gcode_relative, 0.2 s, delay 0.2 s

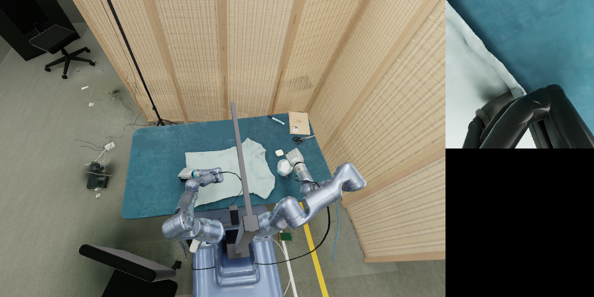R 354 -401 195, -1 0 -100, 97 23 0, 92, tips -42 78 131, -47 159 132, -52 85 92, -53 85 63, -65 89 49. L 394 262 5, 16 -7 -98, 44 90 1, 11, tips 8 92 112, 28 109 141, 33 71 96, 41 79 75, 56 80 64. Camera -157 47 1321, 50 -2 -86, -9 -100 -3

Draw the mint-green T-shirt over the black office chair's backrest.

T1 G91 G1 X0.0 Y0.0 Z0.0 A0.0 B0.0 C0.0 S97.8
T2 G91 G1 X-4.5 Y6.7 Z19.6 A0.3 B0.1 C0.9 S0.0
